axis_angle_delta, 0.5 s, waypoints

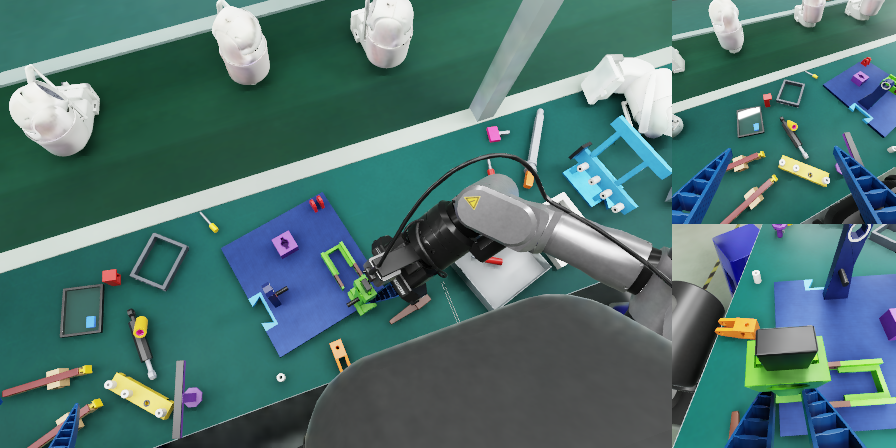R 274 -80 60, -15 69 -71, 98 21 0, 22. L 242 405 237, 74 -33 -59, -39 -92 2, 101. Camera 144 23 878, 31 -11 -94, -33 -95 0

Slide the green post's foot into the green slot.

right position: 1.5 0.2 -0.3; rotation: -0.86 -0.52 0.03 0.4; gripper: 0.0
